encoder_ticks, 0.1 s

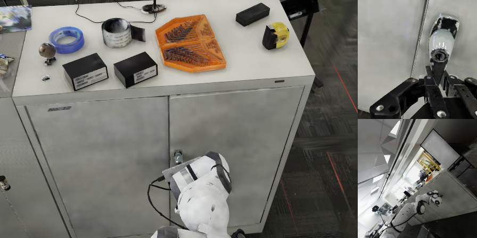R joints 10 92 16 -46 130 163 11, 782 282 -386, 70 51 -50, 64 -76 13, 16. Camera -28 6 855, 63 22 -75, 34 -94 0
2165,3096,2231,1527,3523,3903,2173,16

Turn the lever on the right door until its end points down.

2162,3093,2232,1522,3527,3896,2161,0
